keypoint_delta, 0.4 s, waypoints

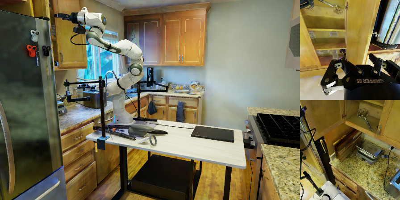R -646 -294 1467, -98 -9 17, -17 2 -99, 84. Camera 578, 0 20 98, 100 0 0

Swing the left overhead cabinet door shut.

R439475472504492506500488506
